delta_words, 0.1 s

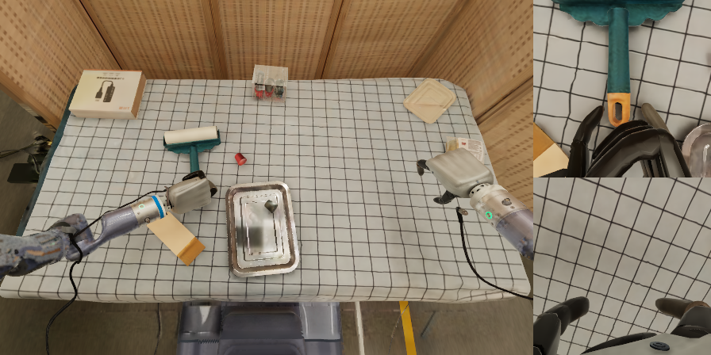R 403 577 231, 0 100 1, -30 -1 95, 60, tips -5 87 127, -15 135 142, -25 79 102, -36 78 79, -53 79 71. L -185 710 283, -6 96 28, 99 2 16, 49, tips 37 88 121, 61 127 135, 54 77 86, 61 79 67, 72 81 52. Camera 732, 2 92 40, 100 -2 0

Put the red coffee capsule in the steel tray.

R right 0 open 5t500500499i500499500 L right 10 up 38 away 23 tipnear 3 ccw 4 tipright 2 open 7t500500500i500499500
